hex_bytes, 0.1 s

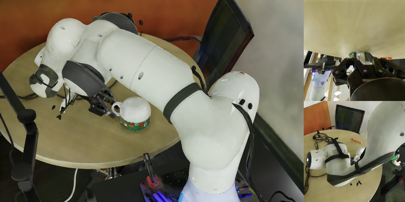R -129 907 974, 75 64 -18, 23 0 97, 50. Camera 936, 1 66 75, 100 -1 0

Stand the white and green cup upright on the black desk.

8008008008008008006E1
